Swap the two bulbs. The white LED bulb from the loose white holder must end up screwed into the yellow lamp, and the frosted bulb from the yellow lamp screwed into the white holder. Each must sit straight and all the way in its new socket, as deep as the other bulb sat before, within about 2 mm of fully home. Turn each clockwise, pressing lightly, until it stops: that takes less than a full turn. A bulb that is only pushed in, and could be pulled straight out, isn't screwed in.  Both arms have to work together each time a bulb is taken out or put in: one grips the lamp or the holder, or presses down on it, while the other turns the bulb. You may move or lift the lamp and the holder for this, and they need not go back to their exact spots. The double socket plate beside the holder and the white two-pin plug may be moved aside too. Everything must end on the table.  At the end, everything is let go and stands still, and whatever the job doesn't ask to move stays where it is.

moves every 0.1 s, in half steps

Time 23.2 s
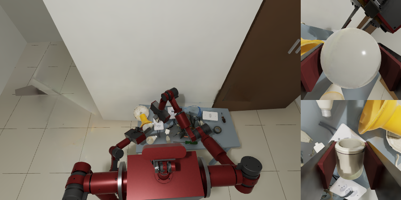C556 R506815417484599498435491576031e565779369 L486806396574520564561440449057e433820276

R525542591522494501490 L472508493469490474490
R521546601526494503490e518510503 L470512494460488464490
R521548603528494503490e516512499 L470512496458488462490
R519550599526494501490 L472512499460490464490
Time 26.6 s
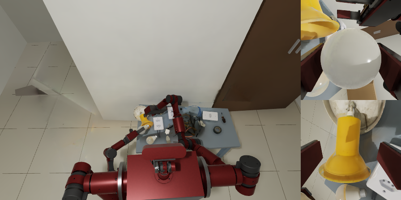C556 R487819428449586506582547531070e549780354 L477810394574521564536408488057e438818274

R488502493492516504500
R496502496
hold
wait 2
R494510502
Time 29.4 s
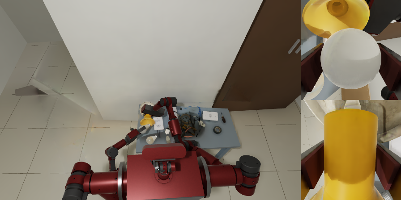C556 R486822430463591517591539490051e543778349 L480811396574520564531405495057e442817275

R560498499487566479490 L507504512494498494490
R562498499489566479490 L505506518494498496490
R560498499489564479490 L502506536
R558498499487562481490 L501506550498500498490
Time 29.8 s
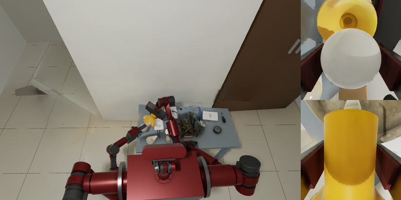C556 R500822430487597520578522441051e540776347 L481812402574520564528404498057e443817280

R540496500491544485490 L515508555
R526496501495528490490 L527508554
R514498501498514496490 L526508537
L521504523
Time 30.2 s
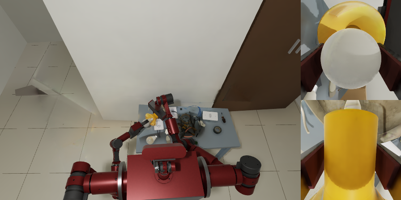C556 R504821430497598518567516427051e540773350 L485814411574520564527404499057e444817288

L511504511
L504500504
hold
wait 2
L504500504
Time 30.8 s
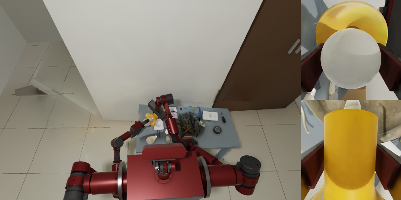C556 R504821430497598518567516427051e540773350 L486814412574520564527404499057e445817290

L509500511
L511500515
L513500515
L511500513
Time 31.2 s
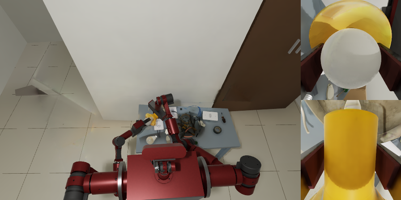C556 R504821430497598518567516427051e540773349 L489814415574520564527404499057e446816292

L511502513502500502490
L511502511504500502490
L511502511504500502490
L511502511504502504490
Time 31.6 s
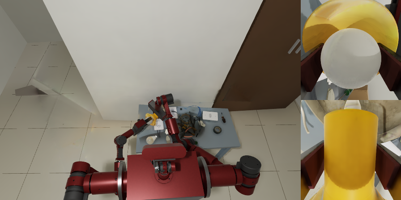C556 R504821430497598518567516427051e540773349 L491815417574520564529404496057e446816293

L510502509504502502490
L508502508506502504490
L508502506510502509490
L506500504510502509490
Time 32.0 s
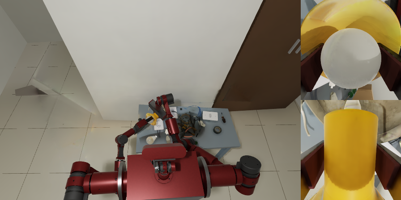C556 R505821430498598519566516427051e540773350 L493815418574520564533406491057e446816295

L502500504510502507490
R496500498 L502500502508502506490
R496500498 L502502500511504511490
R496500498 L502502502519506517490
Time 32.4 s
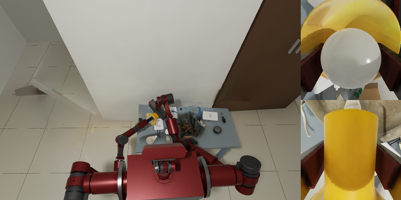C556 R506821431498598519567516427051e540773350 L493815419574520564540410481057e442818295

R496500496 L500500500515504515490
R496500496 L498500498538510534490
R496500498 L498500498567518558490
R496500498 L496504498571520564490
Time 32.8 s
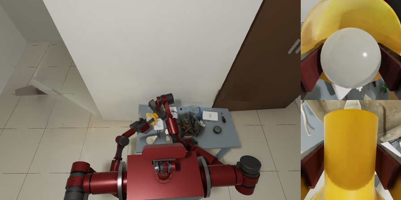C556 R505821430497598519566516427051e540773350 L493815419574520565562441448057e430821296

R496500498 L496504498571520564490
L498502500571520564490
L498502500571520564490
L498502500573520564490e404498535
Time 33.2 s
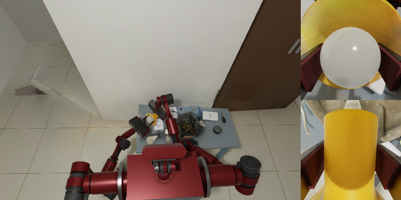C556 R505821430497598519567516427051e540773350 L493815419574520565564511424057e411823301

L500502500573520562490
L498502500557518551490
L498502500544514540490
L498500500536510532490
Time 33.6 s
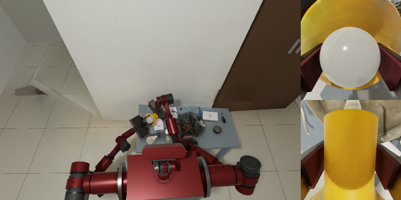C556 R505821430497598518566516427051e540773350 L493815419574520564542561432057e397821307

L498500502531508528490
L500500500500500500490
L500500500500500500490
L500500502508502506490
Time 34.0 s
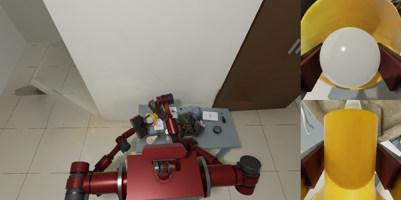C556 R505821430497598519566516427051e540773350 L493815419574520564537567436058e395820308

hold
hold
hold
L500500500513504511490
L500500500525506523490
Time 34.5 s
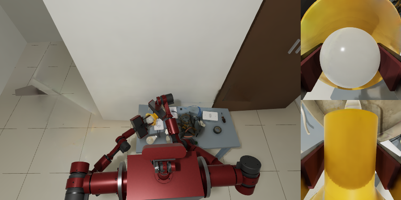C556 R505821430497598519566516427052e540773350 L493815419574520564532573440058e394820309

L500500500500500500490
L500500500500500500490
L500500500508502508490
hold
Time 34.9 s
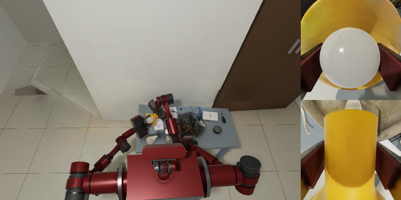C556 R505821430497598519566516427052e540773350 L493815419574521564530576442058e393820310

hold
hold
L500500500500500500514
L500500498500500500511
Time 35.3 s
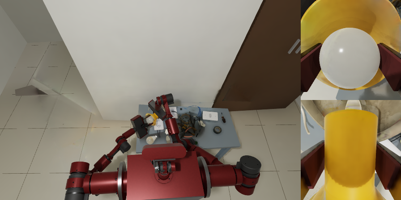C556 R505821430497598519566516427052e540773350 L493816419574521564529576442067e393820310

L494500496500500500505
L490496493
R498500500 L475494477
R496500500502496500490 L462492462496498498500
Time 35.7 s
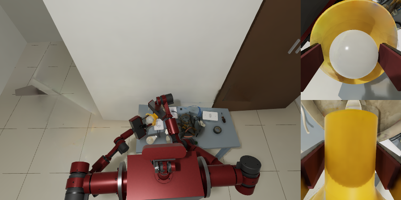C556 R504821429497598518567516428052e540774349 L489813416574520564529577443070e390820306

R480500501506480506490 L461504442485494489500
R464502502507466512490 L464514424473492483500
R448504499511452517490 L475530413457488474500
R438502501515442519490 L485540405448484467500
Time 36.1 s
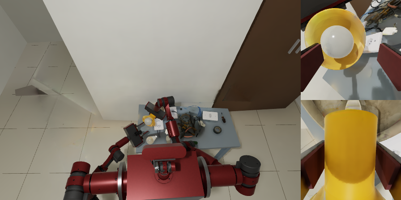C556 R495822429481596522584528454052e540777347 L482817400572524565545555429070e391821287

R434504499515440521490 L491542399444482465500
R434502501515440521490 L491542401444482463500
R438506501513444519490 L493546413452484467500
R442512499513446519490 L496550426457486472500
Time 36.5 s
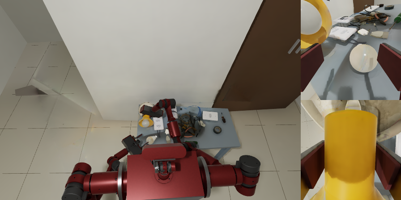C556 R481823429457589518590544499052e543779347 L480827380572531563562512423070e400820264

R460534500509462513490 L506552460473490483500
R478554501504480508490 L515550491486496493500
R490554499502490504490 L516532505494498496500e497504510
R500550500 L513516511e499504514
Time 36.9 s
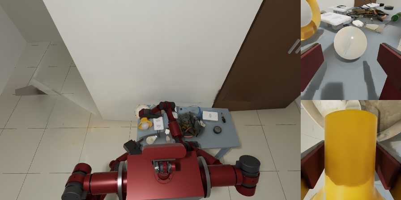C556 R476833429450585514586548514052e546781349 L483835378571532562566500425070e402819258

R500530500 L508504506
R500512500
R500504500498502500519
R500502500500500500519
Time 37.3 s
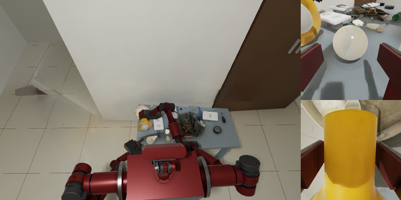C556 R476835429450585514586549514060e546782349 L484836378571532562566500425070e402819259

R500502500500500500510
hold
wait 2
R504492498
R510484497
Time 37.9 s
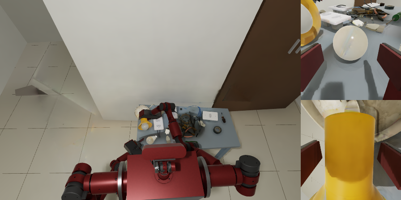C556 R477834430450585514586549514071e546782349 L484836378571532562566500425070e402819259

R524462495502498500500
R534444492502496498500
R540450498508476492477
R546460506517458489477
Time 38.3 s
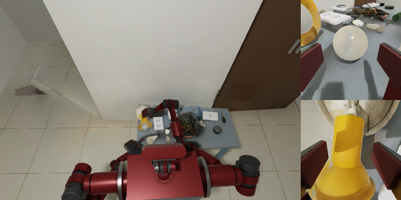C556 R484824428451586512585544528053e548782350 L484836378571532562566500425070e402819259

R547478517525442485493
R545494522531428482500
R547496527533424480500
R545496526533424480500
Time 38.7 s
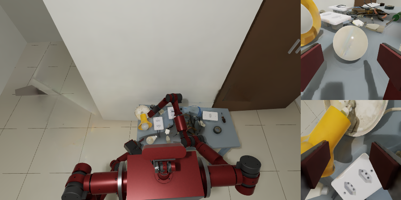C556 R494822433458590508559520578050e555780359 L484836378571532562566500425070e402819259

R545498526531426480500
R545498526531426480500
R545504526533424480500
R545514526533424478500
